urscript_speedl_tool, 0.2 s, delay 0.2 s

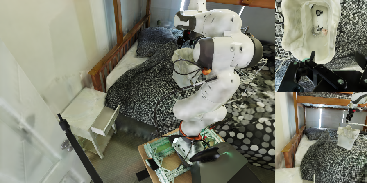R 351 561 998, 6 98 21, -92 14 -36, 88. Camera 970, 0 72 69, 100 0 0

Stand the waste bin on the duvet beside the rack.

halt
